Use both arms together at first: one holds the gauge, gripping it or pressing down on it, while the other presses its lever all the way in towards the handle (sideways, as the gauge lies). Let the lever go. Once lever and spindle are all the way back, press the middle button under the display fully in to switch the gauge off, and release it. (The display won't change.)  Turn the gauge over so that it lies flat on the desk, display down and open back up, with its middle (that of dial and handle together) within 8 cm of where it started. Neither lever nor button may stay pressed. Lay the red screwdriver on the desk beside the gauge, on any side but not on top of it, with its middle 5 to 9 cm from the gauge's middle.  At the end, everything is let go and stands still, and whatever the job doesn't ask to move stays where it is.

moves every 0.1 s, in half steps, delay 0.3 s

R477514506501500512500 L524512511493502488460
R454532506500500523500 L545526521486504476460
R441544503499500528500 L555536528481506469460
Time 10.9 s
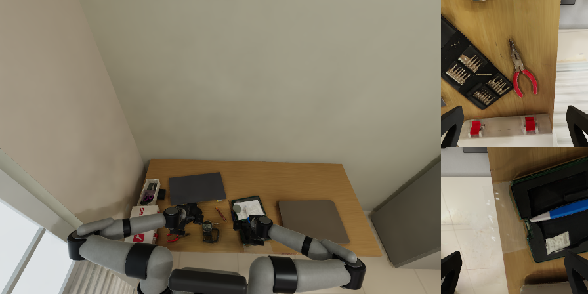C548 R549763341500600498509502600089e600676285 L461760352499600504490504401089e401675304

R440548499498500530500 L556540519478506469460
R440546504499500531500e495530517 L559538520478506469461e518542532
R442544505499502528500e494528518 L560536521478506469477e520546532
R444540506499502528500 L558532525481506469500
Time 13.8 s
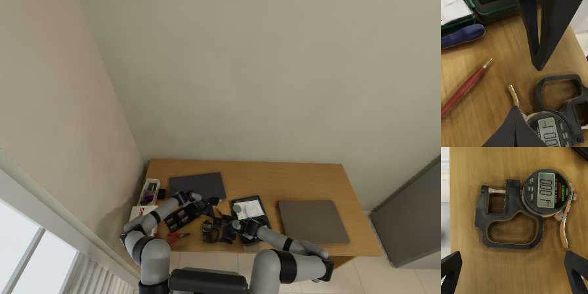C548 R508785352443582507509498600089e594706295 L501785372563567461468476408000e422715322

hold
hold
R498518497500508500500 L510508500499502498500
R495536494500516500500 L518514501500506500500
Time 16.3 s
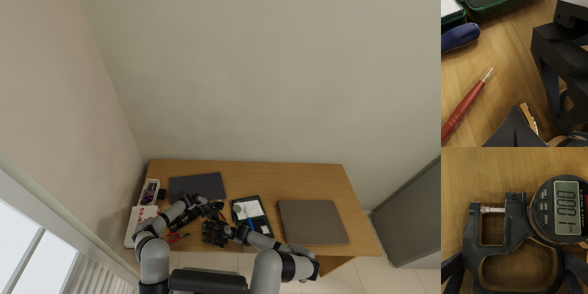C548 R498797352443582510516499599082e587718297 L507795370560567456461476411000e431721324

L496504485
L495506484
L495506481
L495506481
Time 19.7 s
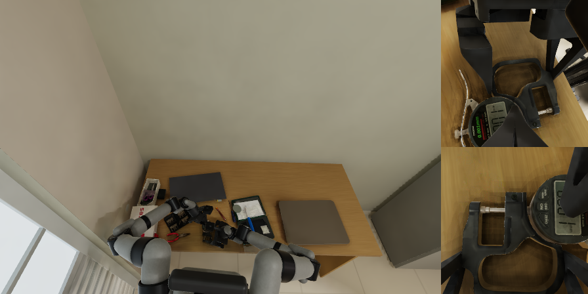C548 R498797351443582510516499599082e587718297 L492786360559567455461474412000e413711316

L494494505
L498494507
L499494508
L502494509
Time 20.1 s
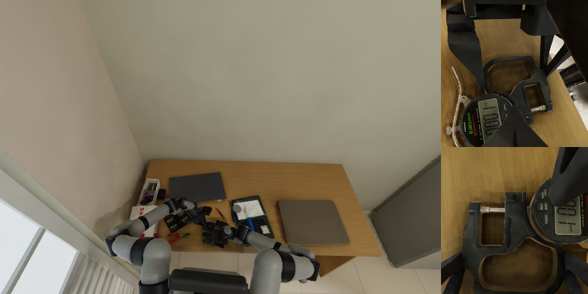C548 R498797351443582510516499599082e587718297 L490785358559567455461474412000e412710315

L503494510
L503494510
L503494510
L502494509
L501494507
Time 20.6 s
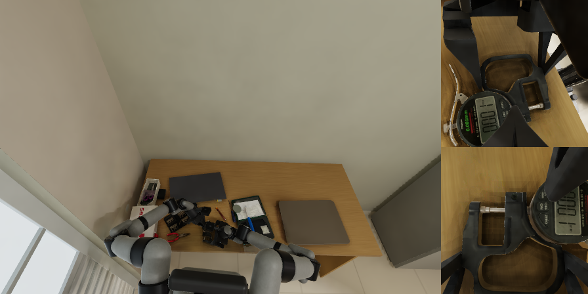C548 R498797351443582510516499599082e587718297 L490785358559567455462474411000e412710315

L501496504
L500498503
hold
L500504500
L500510497
L500514497
L500516497
L501518494
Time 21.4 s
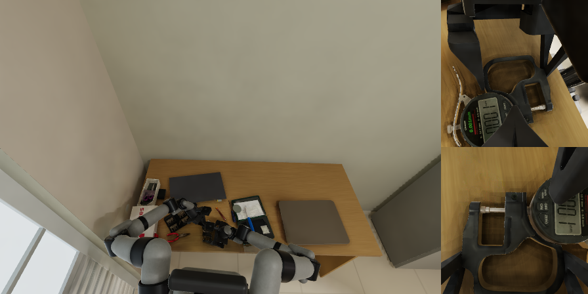C548 R498797352443582510516499599082e587718297 L491785359560567456461476411000e412710315

L500518497
L503516498
L502510499
L502508499
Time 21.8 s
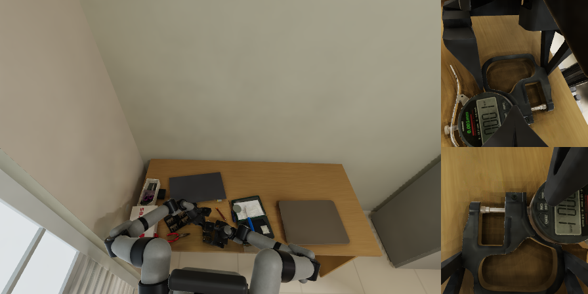C548 R498797352443582510516499599082e587718297 L490787358560567456461476411000e412711315

L502506499
L502506499
L500506500
L500506500
L502504499
L502502499
hold
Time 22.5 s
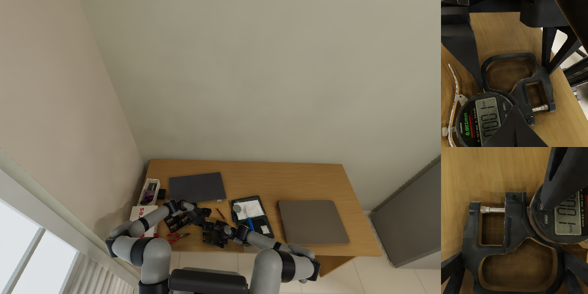C548 R498797352443582510516499599082e587718297 L490788358560567456461476411000e412712315

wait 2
L500506500
L498512501
L501514502
L502510503
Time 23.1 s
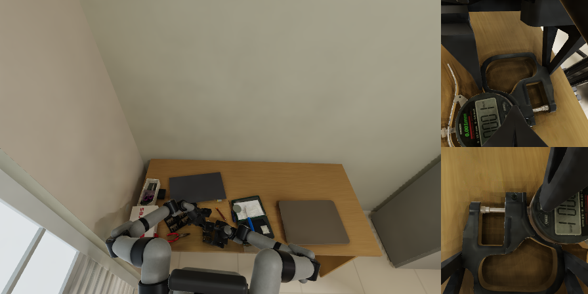C548 R498797352443582510516499599082e587718297 L491788358560567456461476411000e413712315

L502504503
L500504500
L496508498
L496508498
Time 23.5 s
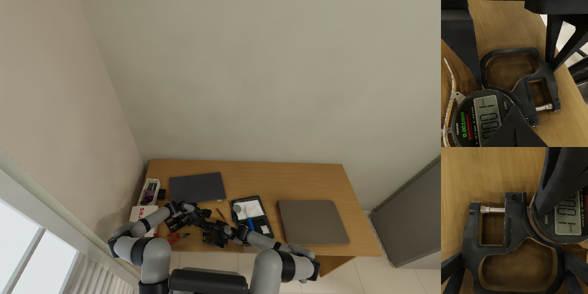C548 R499797352444582510516499599082e587718297 L491791358560567456461475411000e413713315

L495510497
L492514493
L492514493
L493512495
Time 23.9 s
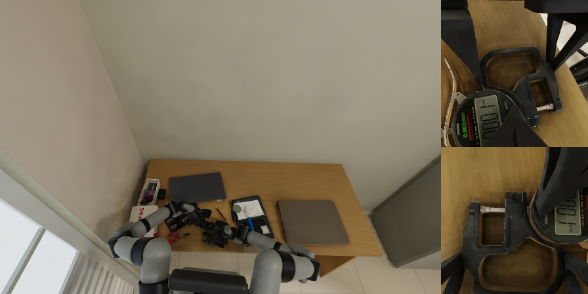C548 R499797352444582510516499599082e587718297 L491791358560567456461476411000e414714315

L492512496
L492512496
L492512496
L492512496
L492512496
L492512496
L492512496
L488486497
L483460498
R501476502495504507490 L460438501503494495532
R501454502491508515490 L446424512510492487532
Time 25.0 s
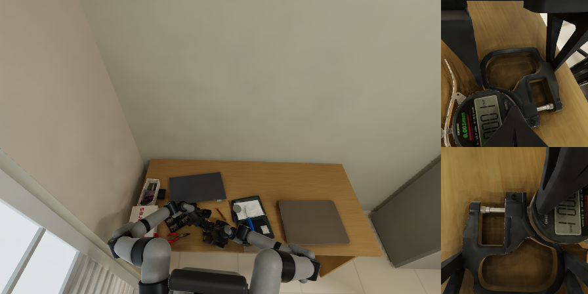C548 R499797352444582510516499599082e587718297 L491791358560566456461476411000e412712314

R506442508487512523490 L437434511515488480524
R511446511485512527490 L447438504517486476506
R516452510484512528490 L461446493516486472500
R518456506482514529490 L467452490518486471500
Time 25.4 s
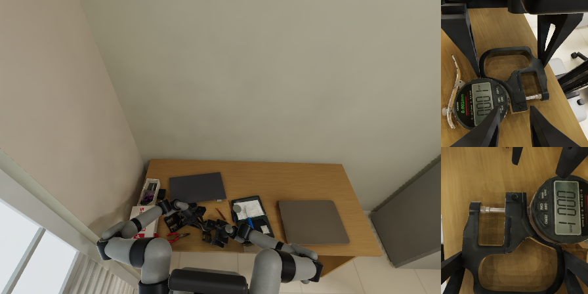C548 R498789352437577509520506598082e589716295 L483778359568563463464485408030e405705310

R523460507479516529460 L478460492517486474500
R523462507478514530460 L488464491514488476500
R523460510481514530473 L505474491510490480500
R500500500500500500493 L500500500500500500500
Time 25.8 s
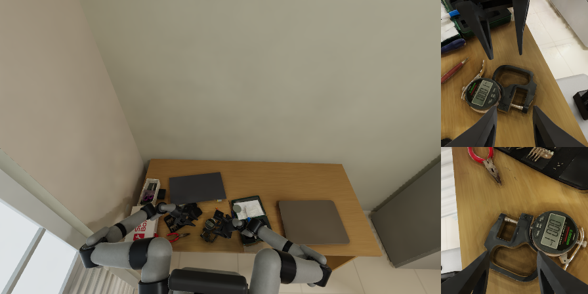C548 R501778355422562508527522594027e594713292 L477768358583551478472504404031e399699303

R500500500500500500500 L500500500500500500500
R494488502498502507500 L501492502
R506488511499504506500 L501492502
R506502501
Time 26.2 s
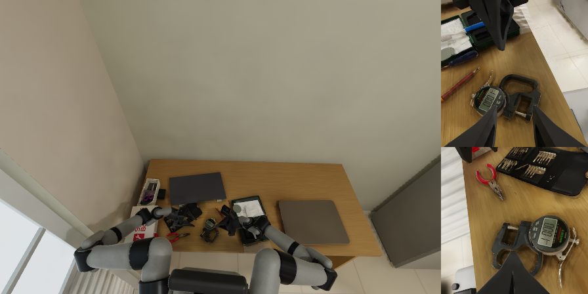C548 R502775355417555506527531591000e596711290 L477767357587547482475509403031e397697300

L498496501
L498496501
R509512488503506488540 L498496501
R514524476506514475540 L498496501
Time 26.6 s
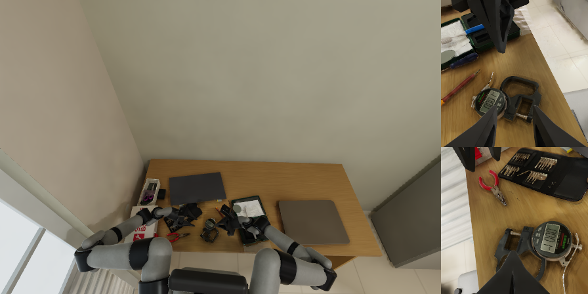C548 R502773357416553508528531591000e596711289 L478766357587546483476510403031e397697300

R515530468506516469540
R520532474508518468540
R520532474510518467540
R518530468508516468532
R515530470506516469515
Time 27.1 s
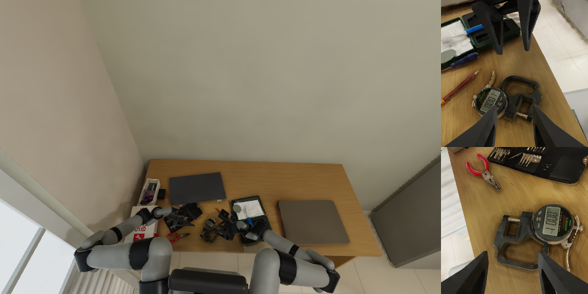C548 R505777352428566519543520588057e597710287 L477766358587546483476510403031e397697300

R514528476508516468505
R504518486506510482500e491508507
R488510494504506492500e487512513
R493514511504506489500
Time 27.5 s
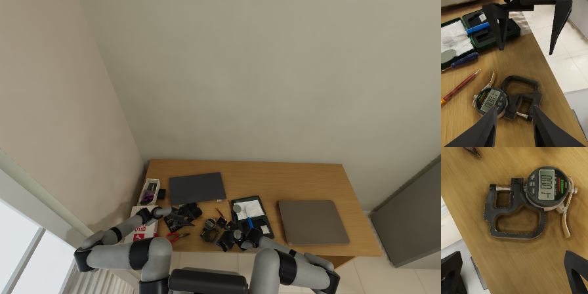C548 R509783346448580531556505582089e596711286 L477766358587546483476510403031e397697300

R493508511504504492500
R491506507
R492508506
R492508509
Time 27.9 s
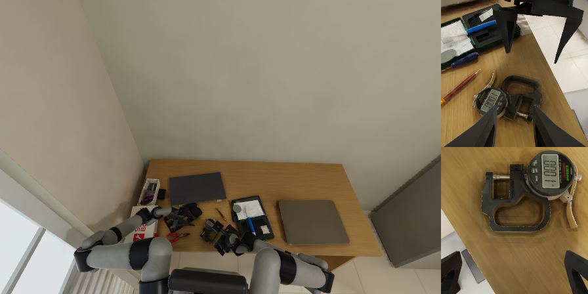C548 R506785345453581534559500581089e594714288 L477766358587546483476510403031e397697300

R492506509
R495506509
R495506509
R496506508e491522495
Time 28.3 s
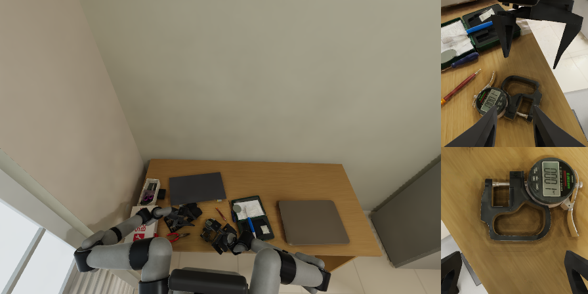C548 R504786346453581534559500581089e592717289 L477766358587546483476510403031e397697300

R496504508e491524492
R494504499
R493502495
hold
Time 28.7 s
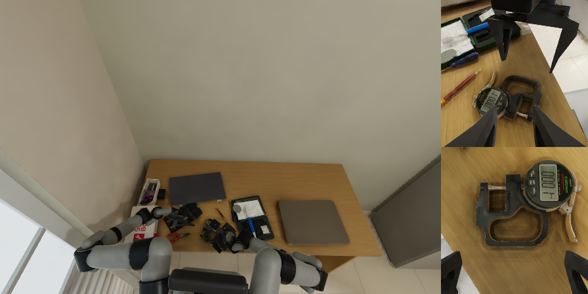C548 R504787349455582535560499580089e591719289 L477766358587546483476510403031e397697300

hold
R499516498
R499528498
R500534497
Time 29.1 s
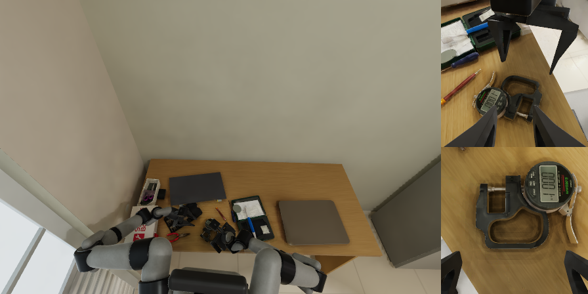C548 R504787348454582535560499580089e590721289 L477766358587546483476510403031e397697300

R499524498
R497516500
R498516501e493520485
R500518497e494524482
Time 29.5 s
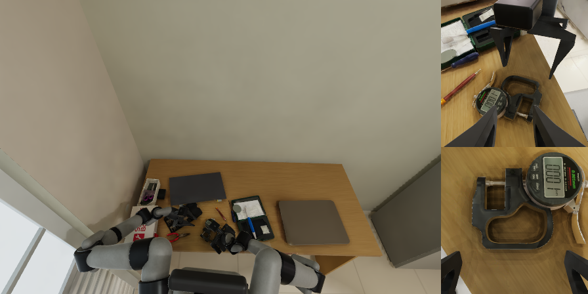C548 R503792348455582534559499580089e589723288 L477766358587546483476510403031e397697300

R499516496
R498510497
R498510501
R503514500
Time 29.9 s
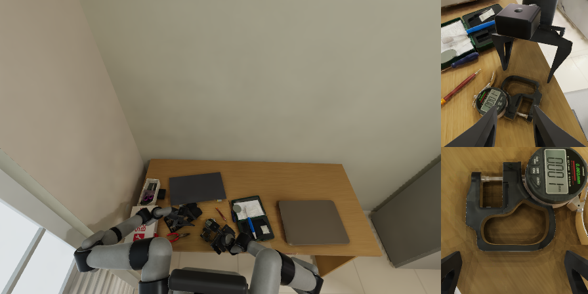C548 R503794348454582534559500580089e588725287 L477766358587546483476510403031e397697300

R503512500
R500506500e497512490
Re497512490
hold
